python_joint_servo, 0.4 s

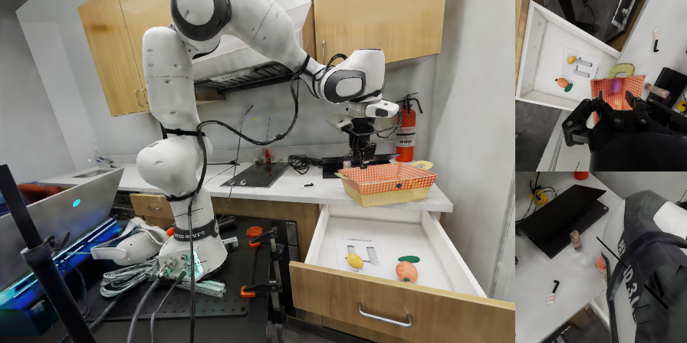R joints -8 6 24 -123 12 132 3, 539 192 359, 1 22 -98, -8 97 22, 56. Camera 268 -541 573, -11 96 -27, 99 8 -13
arm.servo_j([-0.140, 0.107, 0.419, -2.145, 0.216, 2.310, 0.057])
arm.gripper.move(0.056)

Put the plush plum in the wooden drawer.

arm.servo_j([-0.110, 0.182, 0.426, -2.063, 0.196, 2.298, 0.152])
